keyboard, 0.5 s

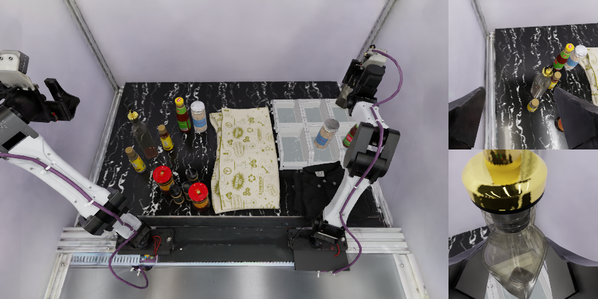R 522 713 772, 33 14 93, 94 0 -33, 62. L -425 476 440, 9 30 95, 100 -1 -9, 86. Camera 951, -1 86 51, 100 1 0

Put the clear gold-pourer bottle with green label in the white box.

R> d1 f12 x41
